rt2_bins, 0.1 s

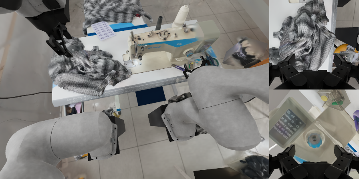R 287 -396 110, 100 0 1, 1 71 -70, 85. L 340 234 320, 3 0 -100, -100 -1 -3, 85. Camera -6 34 660, 31 -6 -95, -20 -98 0

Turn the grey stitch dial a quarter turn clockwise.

0 135 128 129 128 128 129 96 128 128 128 128 128 128 0
